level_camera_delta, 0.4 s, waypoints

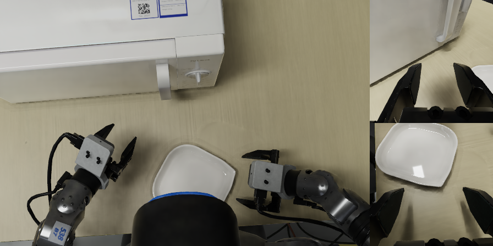R 118 921 42, -74 67 11, 16 1 99, 81. L -117 842 118, 46 43 78, 86 -1 -50, 45. Camera 959, 0 99 16, 100 0 0

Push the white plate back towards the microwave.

R500500500500500500501 L458479486507504498501
